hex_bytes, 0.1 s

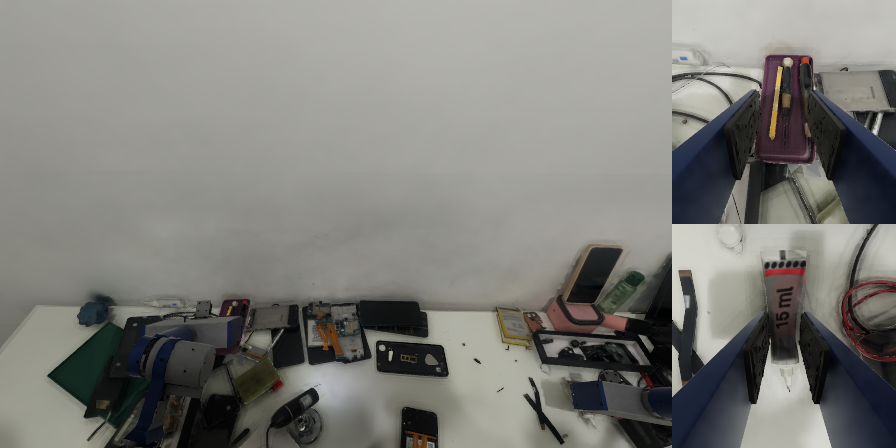R 524 717 256, 6 94 33, 98 0 -17, 21. L -267 650 405, -4 76 65, 100 0 6, 34. Base. Camera 748, 0 66 75, 100 0 0

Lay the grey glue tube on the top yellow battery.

8A07B97B58007F1823DE28008008008008008009A58008007FB
